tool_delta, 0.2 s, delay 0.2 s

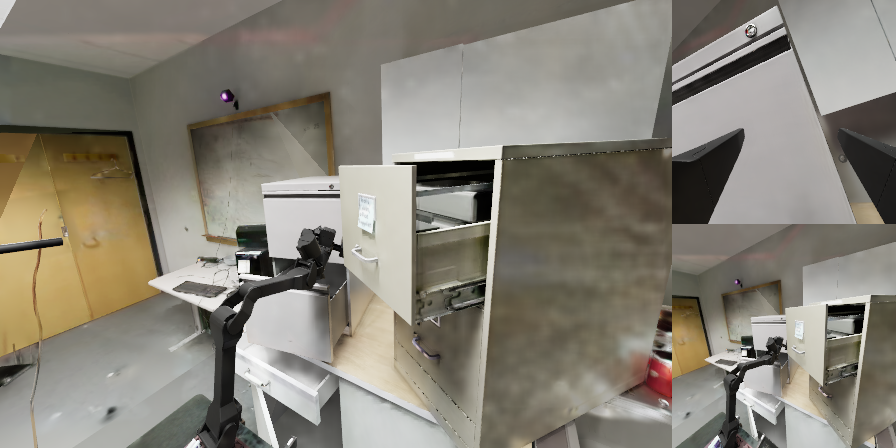R -31 258 978, 27 -36 89, 93 33 -14, 86. Camera 759, -1 23 97, 100 5 0

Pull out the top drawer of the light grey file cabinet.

R502505518500499500500
